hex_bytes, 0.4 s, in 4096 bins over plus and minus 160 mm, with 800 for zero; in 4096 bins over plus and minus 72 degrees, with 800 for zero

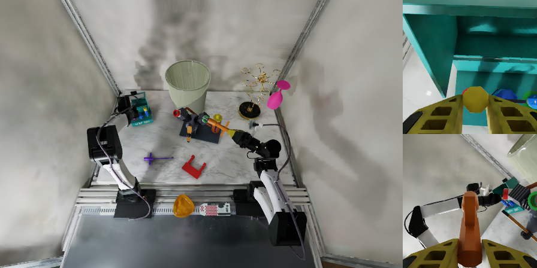R 145 645 397, -87 -14 48, 22 76 62, 18. L -413 843 649, -24 71 67, 94 0 34, 18. Camera 952, 2 86 51, 100 -2 0

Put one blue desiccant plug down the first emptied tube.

800800800800800800FFF8237F77C28067FA7FAFFF
